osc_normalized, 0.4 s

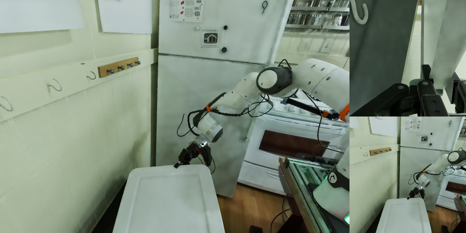R 606 -112 -236, 46 85 -27, 15 23 96, 18. Camera 484 542 395, 20 -87 -45, -96 -26 6

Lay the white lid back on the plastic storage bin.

[0.054, -0.149, 0.014, -0.008, 0.004, 0.039, 1.00]
